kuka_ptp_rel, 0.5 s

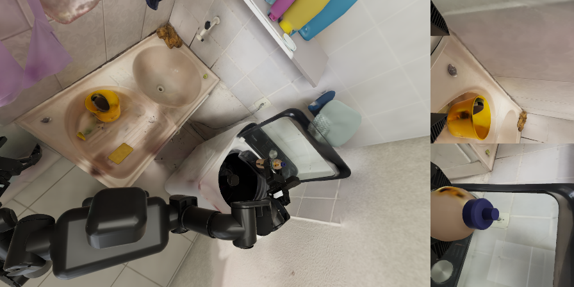R joints -9 -165 93 -112 -151 -30 58, 191 -737 348, 87 -33 -36, -34 -94 4, 51. L joints 24 9 48 -161 30 62 -35, 370 319 100, 92 -29 -25, -29 -96 4, 94. Camera 143 4 1044, 18 -49 -85, -11 -87 48

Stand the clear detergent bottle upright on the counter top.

R: PTP_REL {A1 10.73, A2 5.97, A3 -26.78, A4 -2.29, A5 9.12, A6 -1.18, A7 -14.38}
R: GRIP(10.5)
